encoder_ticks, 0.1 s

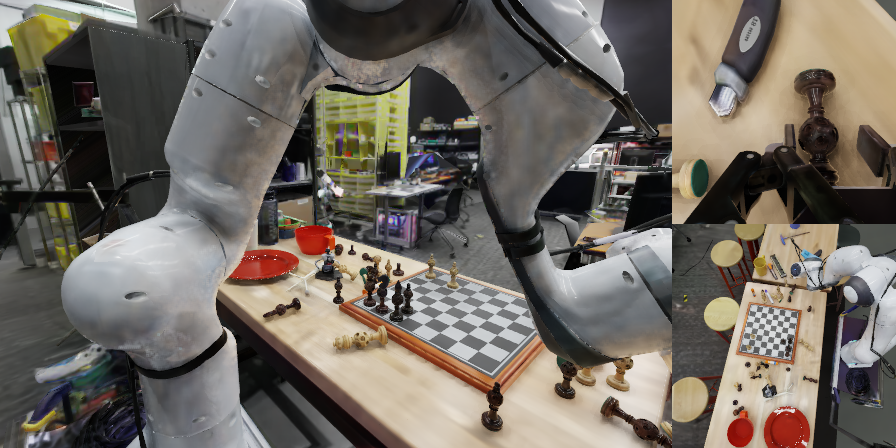R joints -43 27 -5 -115 -66 137 -56, 337 -555 27, -34 -62 -71, -88 48 0, 50. Camera -97 -389 391, 64 73 -24, 75 -66 0
1557,2358,1987,742,1295,3602,1409,50

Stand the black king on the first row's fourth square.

1554,2379,1983,759,1289,3610,1413,51
